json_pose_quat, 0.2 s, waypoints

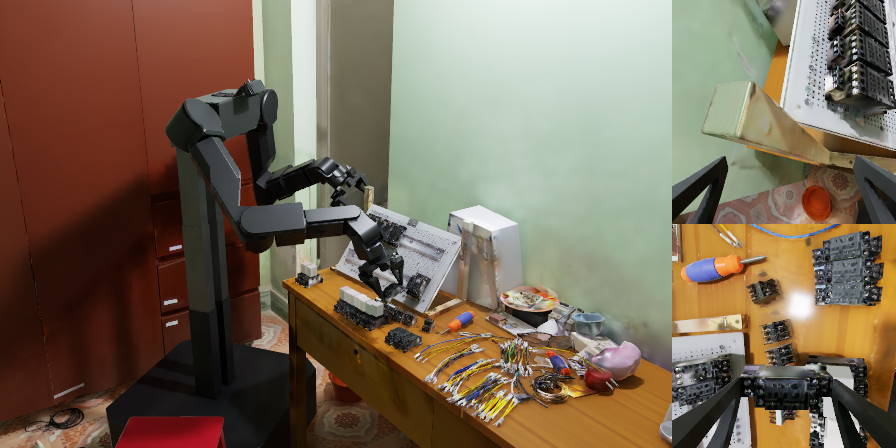R 587 -203 113, 41 9 -91, -54 -78 -32, 69. L 373 216 205, 78 -3 -62, -35 -85 -39, 99. Camera 970 -1741 874, -31 89 -34, 94 33 0
{"right": {"position": [0.587, -0.203, 0.113], "rotation": [0.109, -0.925, 0.313, -0.185], "gripper": 0.069}, "left": {"position": [0.373, 0.216, 0.205], "rotation": [0.105, -0.865, 0.252, -0.421], "gripper": 0.099}}

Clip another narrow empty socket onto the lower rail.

{"right": {"position": [0.584, -0.169, 0.129], "rotation": [0.195, -0.906, 0.311, -0.209], "gripper": 0.055}}
